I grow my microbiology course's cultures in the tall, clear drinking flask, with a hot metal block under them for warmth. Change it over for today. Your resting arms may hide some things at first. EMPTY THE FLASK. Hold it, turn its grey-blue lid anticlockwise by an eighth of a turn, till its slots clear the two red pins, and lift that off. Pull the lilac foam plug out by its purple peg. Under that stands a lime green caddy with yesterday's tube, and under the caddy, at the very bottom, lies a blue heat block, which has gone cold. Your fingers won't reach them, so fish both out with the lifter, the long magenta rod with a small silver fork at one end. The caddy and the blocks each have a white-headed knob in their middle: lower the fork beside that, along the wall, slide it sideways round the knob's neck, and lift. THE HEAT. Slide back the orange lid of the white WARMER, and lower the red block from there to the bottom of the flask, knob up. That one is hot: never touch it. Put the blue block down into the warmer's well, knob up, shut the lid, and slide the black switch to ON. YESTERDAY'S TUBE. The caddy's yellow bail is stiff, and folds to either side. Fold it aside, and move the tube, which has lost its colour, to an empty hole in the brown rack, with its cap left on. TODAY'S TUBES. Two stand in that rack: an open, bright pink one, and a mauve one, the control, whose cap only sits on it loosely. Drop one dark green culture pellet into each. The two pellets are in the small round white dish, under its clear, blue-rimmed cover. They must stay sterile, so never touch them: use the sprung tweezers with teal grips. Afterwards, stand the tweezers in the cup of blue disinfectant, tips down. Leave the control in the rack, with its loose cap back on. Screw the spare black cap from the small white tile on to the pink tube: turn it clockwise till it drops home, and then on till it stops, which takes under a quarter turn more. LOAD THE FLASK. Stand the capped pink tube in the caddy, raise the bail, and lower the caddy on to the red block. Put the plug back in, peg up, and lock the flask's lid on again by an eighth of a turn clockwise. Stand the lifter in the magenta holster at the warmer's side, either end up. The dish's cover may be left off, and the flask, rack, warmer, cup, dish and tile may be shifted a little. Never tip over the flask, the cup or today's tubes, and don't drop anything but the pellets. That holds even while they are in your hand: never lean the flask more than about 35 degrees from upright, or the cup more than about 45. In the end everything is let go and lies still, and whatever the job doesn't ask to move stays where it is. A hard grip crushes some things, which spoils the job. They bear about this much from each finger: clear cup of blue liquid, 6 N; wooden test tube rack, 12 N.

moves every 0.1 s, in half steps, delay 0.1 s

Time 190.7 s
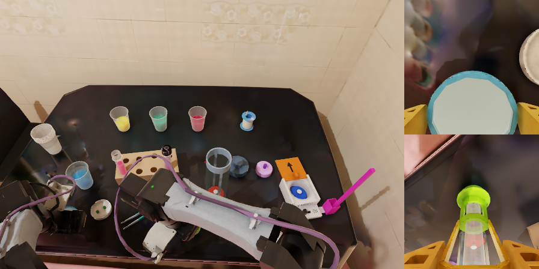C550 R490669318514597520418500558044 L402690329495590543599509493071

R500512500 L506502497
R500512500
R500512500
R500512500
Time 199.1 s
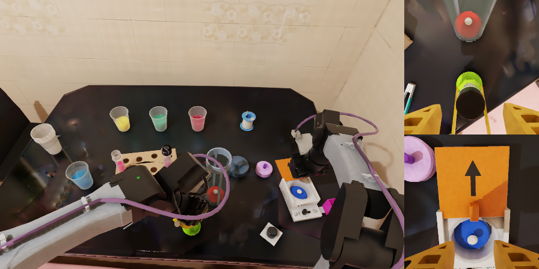C550 R580674359500597524599496516029 L495657325528590534582496443049

R494526521
R494524519
R493524517
R493524517
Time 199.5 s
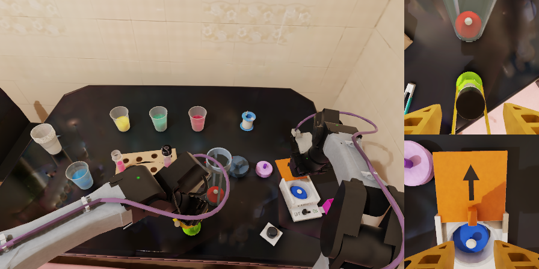C550 R580674360500597524599496516029 L495657325528590534582496443049

R493522515
R493512511
R497504506
hold
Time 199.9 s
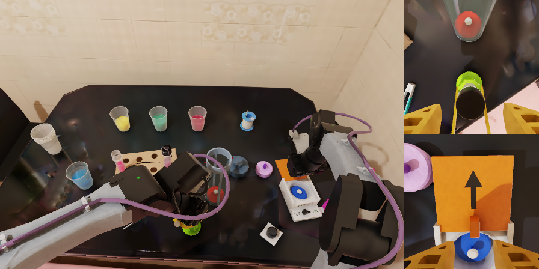C550 R579677362499597523599497517029 L495657325528590534582496443049

hold
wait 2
R505518494496502502500 L498512502498500504500
R509536487494502505500 L498522504495500506500
R509544493497502506500 L498534504493500511500
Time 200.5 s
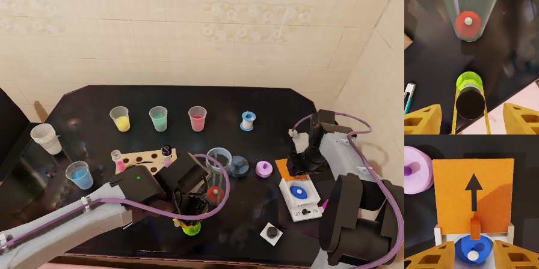C550 R579678363499597524599497517029 L495657325528590534582497443049

R506548495499502506500 L500544504489500513500
R508540499500502504500 L498550504489500515500
R508532501 L498550504489500515500
R510522499 L498536504493500511500
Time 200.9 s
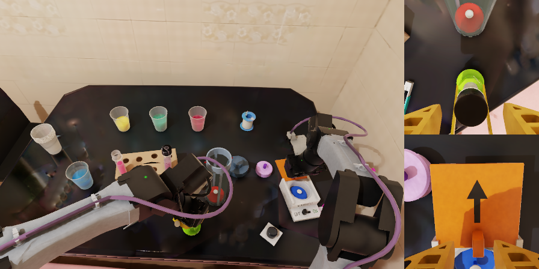C550 R578682365497597526598499517029 L495662325523592530582499443049

R509520491 L501524506495500508500
R509518487 L498518504497500506500
R509516485 L501516506497500506500
R509516483 L500514504496500504500
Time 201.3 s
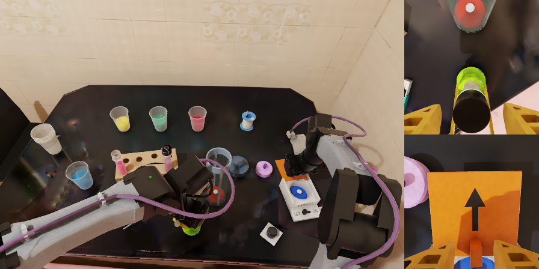C550 R579682366497596527598499517029 L495663325522593530582499443049

R509518483 L500514504
R507516483496502502472 L500510504498500504460
R505512490498500502472 L498506504498500502460
R502504496500500500490 L498502504500500502472
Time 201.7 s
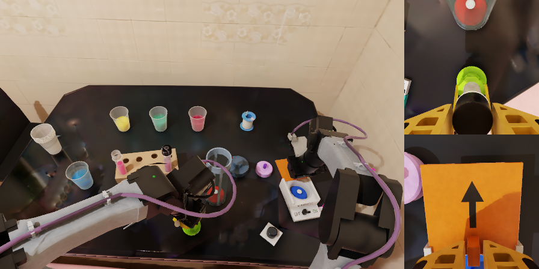C550 R579684364496597525599500516010 L495665325520594528582500443029

R502504496498500500492 L498502502500500500472
R502504496498500500492 L500502502500500500472
R502504496500500500492
R503504488 L498480500498500502490
R504506482502500500492 L496458498
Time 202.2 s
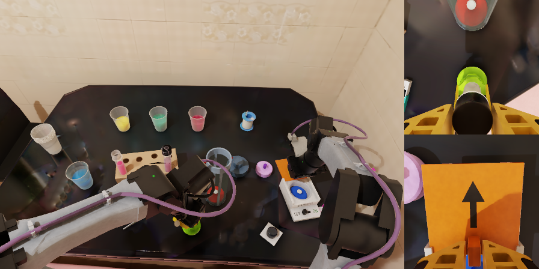C550 R579684364496597526599500516010 L495665325520594529582500443029

R509506463 L494432497
R509508447 L493414493
R511508439 L489410489
R513508437 L485414485
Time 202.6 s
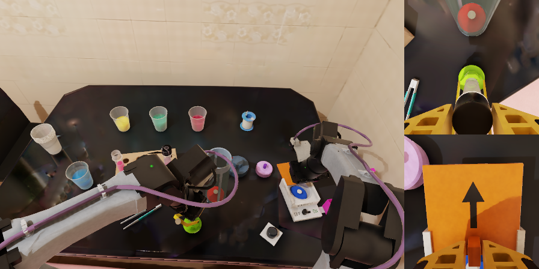C550 R580684358495596528599500516010 L496654326521593529582500443029

R512510435496498498491 L483416491494500505490
R512510433 L486416499492500505490
R511510439 L483418514492500505490
R509512447494498499491 L481420518494500503490
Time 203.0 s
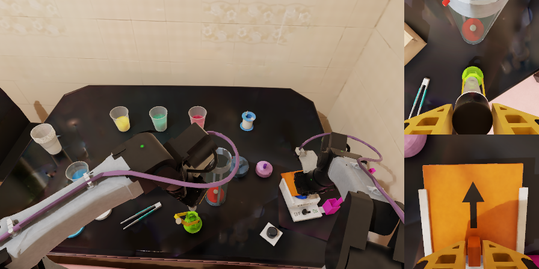C550 R582684349495596528599500516010 L496640330521593530583500444029

R508512451494500499491 L480422520494498503490
R508514457494500499491 L476426524500496498490
R507516461492500499491 L474430528505496492490
R505516461490500499491 L469434533509494489490
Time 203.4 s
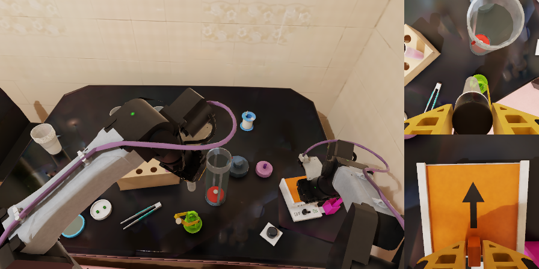C550 R582684346494595531599501517010 L494628338522592533585499447029

R506518459488500497491 L478446522507496489490
R506518459486500497491 L470450525515494485490
R507518461484500497491 L458456526520492480490
R507518461484500497491 L460458522522494480490
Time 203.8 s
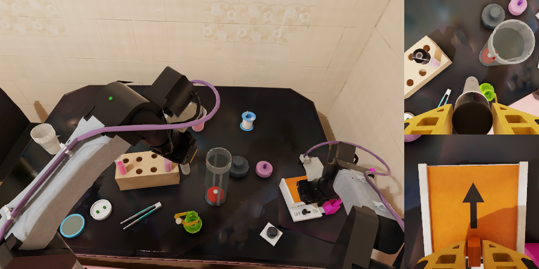C550 R582684346494594533599501517010 L488623344523589539588499452029

R507518461484500497491 L454446530526492478490
R507518461484500497491 L455438538530492477490
R507518461484500497491 L450444547528488479490
R503512466484500495491 L448450551523488486490
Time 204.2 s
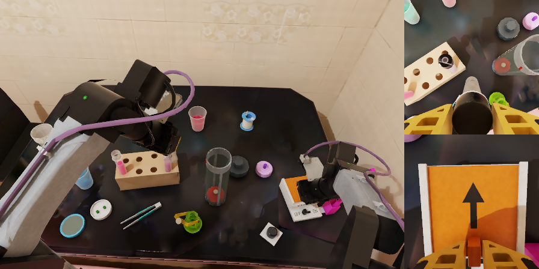C550 R582684346494594533599501517010 L478620351523585548592498460029

R501506470484500495491 L452450552519490490490
R500502474484498495491 L453448556515490493490
R500502474484498495491 L476454542513496493490
R502502474484498495491 L475480540508496495490
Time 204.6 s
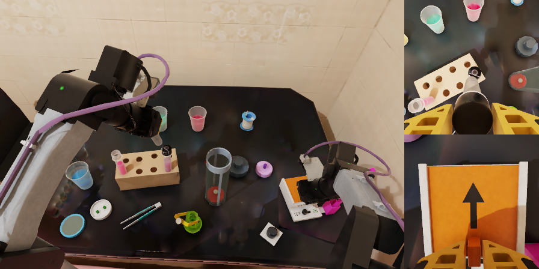C550 R582684346494594533599501517010 L468615361519581556595499469029

R502502474484498495491 L471500539504496498490
R502502474484498495491 L456504552504494498490
R502502474484498495491 L472498543506496497490
R502502474484498495519 L480508542500498498490
